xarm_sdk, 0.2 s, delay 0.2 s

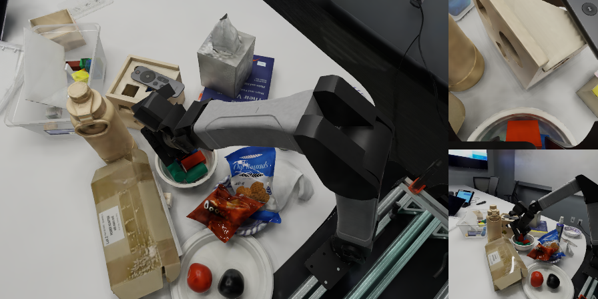R 419 146 58, 56 -4 -82, -1 -100 4, 60. Camera 102 268 701, 34 -29 -89, -64 -77 0
arm.set_servo_cartesian([419.2, 146.4, 58.0, 177.2, -34.4, 0.9])
arm.set_gripper_position(685)

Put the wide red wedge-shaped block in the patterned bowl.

arm.set_servo_cartesian([421.9, 146.1, 54.2, 177.4, -34.5, 1.1])
arm.set_gripper_position(689)
